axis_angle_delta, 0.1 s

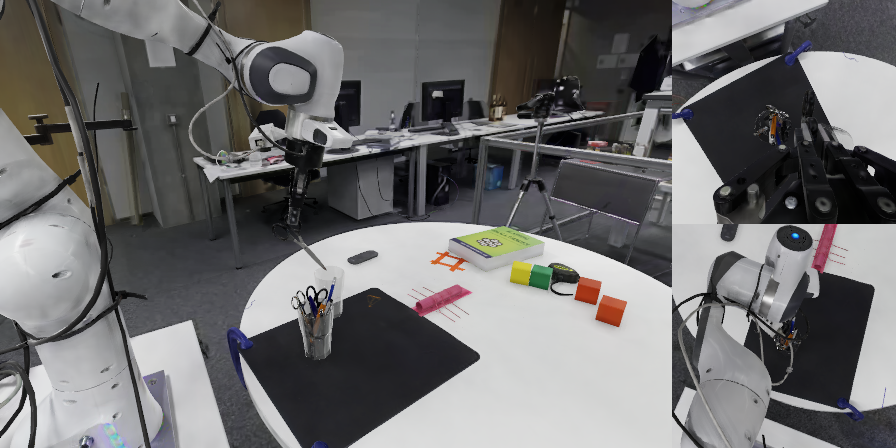R 382 102 312, -20 12 -97, 38 92 3, 8. Camera 132 -586 579, 42 83 -37, 89 -46 -3

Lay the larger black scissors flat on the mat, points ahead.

position: -1.1 1.4 -1.5; rotation: -0.24 -0.69 0.68 11.6; gripper: 0.0
